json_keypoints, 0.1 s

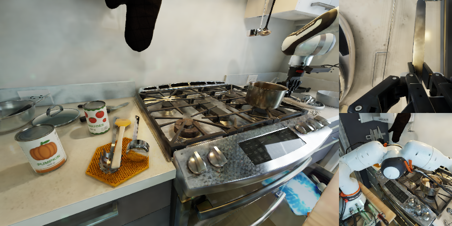R 471 -616 70, -6 2 -100, 24 97 0, 15. Camera 168 401 324, 76 -47 -46, -51 -86 4
{"arm": {"points": [478.2, -618.3, 189.5, 467.0, -633.5, 69.7, 475.5, -599.1, 69.8]}}

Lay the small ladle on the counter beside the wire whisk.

{"arm": {"points": [478.5, -618.8, 167.0, 469.5, -626.2, 47.2, 474.3, -606.8, 47.3]}}
